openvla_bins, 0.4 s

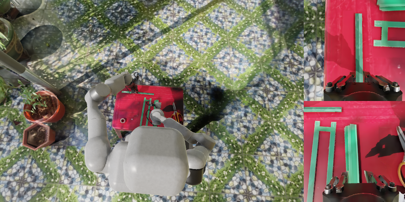R 42 111 1339, 2 5 100, 100 8 -3, 37. L -131 -78 1461, 23 32 92, -8 95 -31, 15. Camera 1378, 1 -31 -95

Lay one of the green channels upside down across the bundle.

126 137 153 128 126 127 107 129 125 115 128 128 128 157
